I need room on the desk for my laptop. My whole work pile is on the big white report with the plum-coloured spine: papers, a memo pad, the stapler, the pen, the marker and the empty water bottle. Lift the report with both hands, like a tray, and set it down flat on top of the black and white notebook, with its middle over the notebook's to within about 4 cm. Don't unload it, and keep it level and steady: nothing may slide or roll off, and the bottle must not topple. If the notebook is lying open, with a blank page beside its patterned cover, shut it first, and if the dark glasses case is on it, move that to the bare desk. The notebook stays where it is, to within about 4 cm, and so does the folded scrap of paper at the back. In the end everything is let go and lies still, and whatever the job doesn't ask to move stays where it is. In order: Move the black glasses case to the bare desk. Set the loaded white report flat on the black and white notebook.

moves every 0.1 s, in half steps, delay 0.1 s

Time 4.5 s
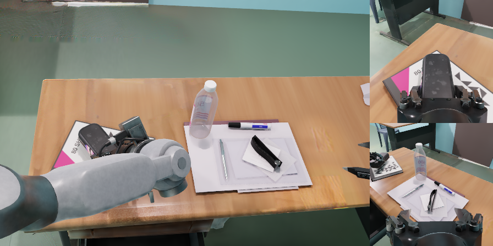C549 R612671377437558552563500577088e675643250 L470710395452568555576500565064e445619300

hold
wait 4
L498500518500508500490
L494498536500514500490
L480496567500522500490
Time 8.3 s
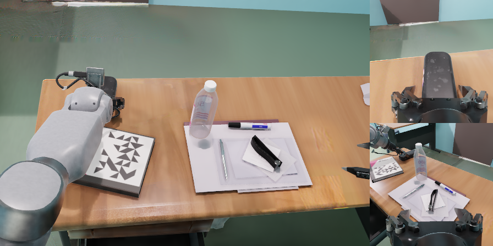C549 R612672379435557550565508575088e677641254 L462715444497569573600501503087e452629305

R503524542473518520500e526458547 L534406434500506500500
R507538541466520521500 L570428418497522497500
R508534543468520523500 L600460412495536495500e447460447
R506532545468520523500e523440559 L606486406493538496500e457472453
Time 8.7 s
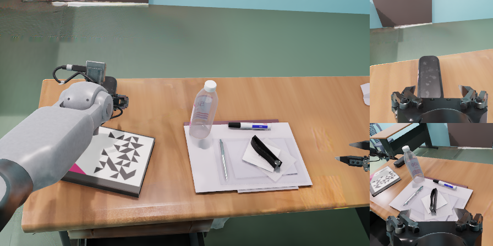C549 R611677386432556546570533563088e680636263 L473704431507570571600499491087e441621297

R508538543466520521500e520432562 L606490407493538496500
R510538543467520519500 L607488410493538496500
R510538543468520521500 L601492409492536498500
R509536541468518521500 L601492409492536498500
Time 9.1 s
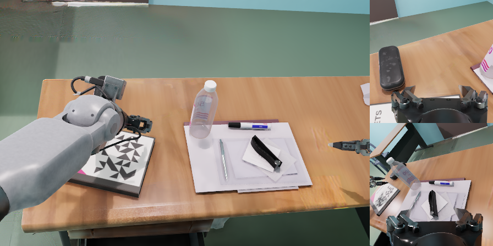C549 R611682395428554543569558543088e684626275 L493702413527573563594495465087e435616290

R509538541466520521500e505454569 L602492407493536496500
R508538537466520521500e501458566 L597492408493536496500
R507540532466518521500 L598494406492536498500e505458497
R501550531474514515500 L596512424494530499500e517466516
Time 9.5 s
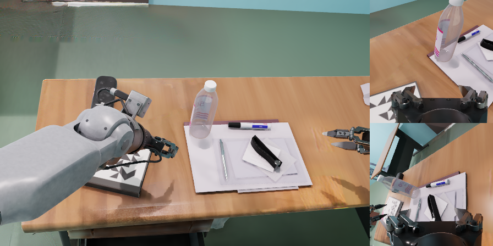C549 R610688402423550540560578518088e684620288 L513701394543575550582490443087e435612288

R494560527481512510500 L596530440494526499500
R485564513491506504500 L576550466496514499500
R479566501 L558556491
R479546495 L536550496
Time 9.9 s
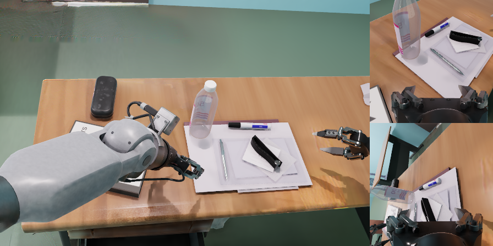C549 R608700406424551540558581509088e683619297 L529708387549576544575489435087e438610292

R483528494 L525534500e521502525
R490512498 L508516502e513492513
R495504497 L500506500
L496500501
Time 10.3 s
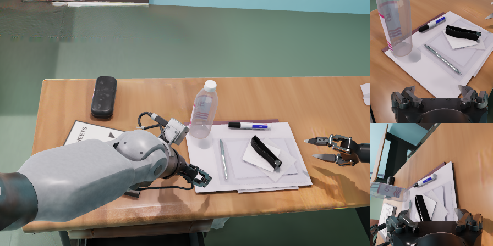C549 R606704405424551540558581509088e683619300 L532712387549576543575488435087e441612296

hold
hold
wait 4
R500508500 L504508501
R500514498 L505516503
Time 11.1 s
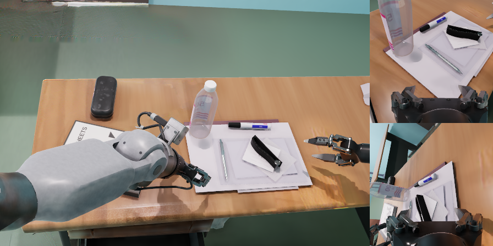C549 R606704405423550540558581509088e682619300 L532712388549576543575489435087e441613296

R501518496 L506522501
R500516498 L504520501
R499516498 L504518501
R499510498e501510496 L504512501
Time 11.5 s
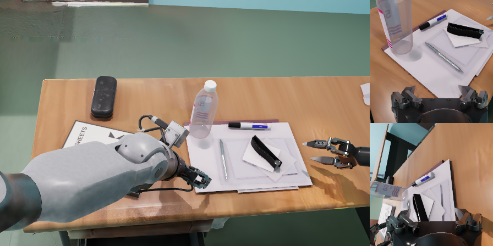C549 R605707405423550540558581509088e682619301 L533716388549576543575489435087e442614297

R500510498e501510494 L502512500
R504508501 L503512503
R504512501 L504514501
R500508500500502500500 L504514501
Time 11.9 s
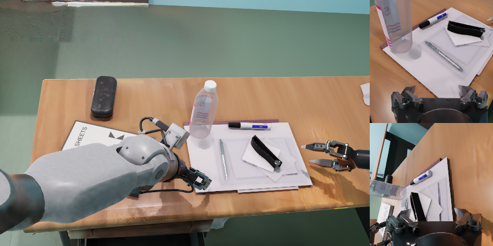C549 R606709404423550540558581509088e682620302 L533718388549576543575489435087e443615298

R498506500 L504514501
R499508498 L504512501
R499510498 L504512501
R499508498 L502512500
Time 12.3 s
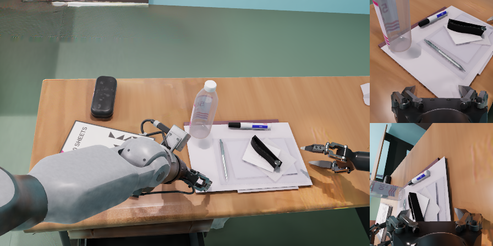C549 R605711404423550540558581509088e682620302 L534719388549576543575489435087e443616299

R500508498 L502512500
R500508500 L502512500
R500510500 L502512500
R500510500 L500512500
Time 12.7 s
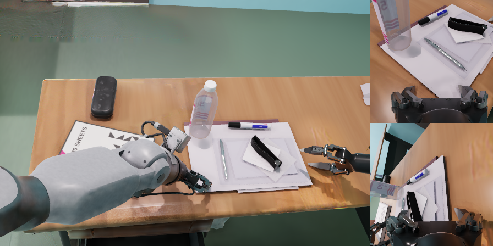C549 R605712404423550540558581509088e682620303 L534721388549576543575489435087e444617299

R500508500 L500512500
R500506500 L500510498
R500506498 L501510496
R500506498 L499510494
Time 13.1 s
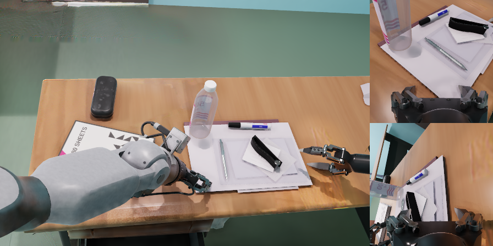C549 R605713404423549541557581509088e682620304 L534721389549575544575489435087e444618299

R500506498 L499510494
R501506496 L499510494
R503506497 L499510494
R503506497 L499510494
R503506497 L499510494
R493504496 L508506494
R485502494 L514502493
R481502494 L518502492
R481502495 L522502493
R482500496 L524502493
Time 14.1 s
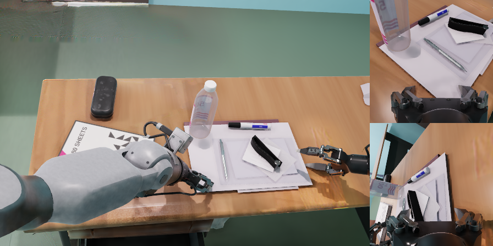C549 R602713403423550540557582509088e682620304 L536721389548576544575489435087e445618300

R481500494 L526500494
R487498495 L520500494
R483496492 L524498493
R479496491 L529496490
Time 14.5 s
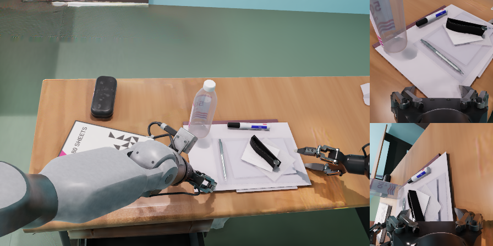C549 R601713403424550541558581508088e682620304 L537722389547576544576490436088e446618301

R476494490 L533494489
R476494490 L533494489499506498500
R472488487 L538490488499506498500e505512505
R466484486 L544486488499506496500e505512505
